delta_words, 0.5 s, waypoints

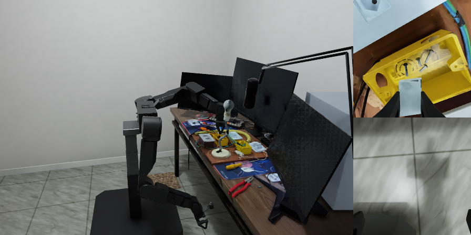R 170 1213 1373, 37 92 8, 19 1 -98, 99. L 299 716 1672, 1 100 -1, -23 -1 -97, 19. Base. Camera 815, 0 34 94, 100 0 0

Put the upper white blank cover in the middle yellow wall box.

R right 0 L right 1 down 17 near 9 tipaway 0 close 6 B500500500
